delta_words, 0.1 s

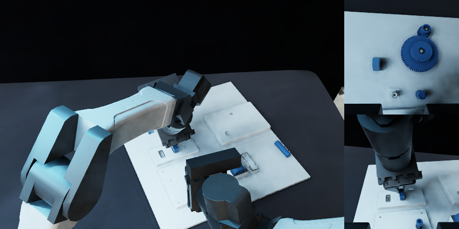R 53 632 414, -29 26 92, 95 0 30, 22. L 9 674 548, -13 82 56, 92 -11 39, 9. Camera 709, 1 72 69, 100 -1 0

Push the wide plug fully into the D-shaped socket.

R right 0 close 1 L right 1 down 5 away 1 tipnear 1 close 9
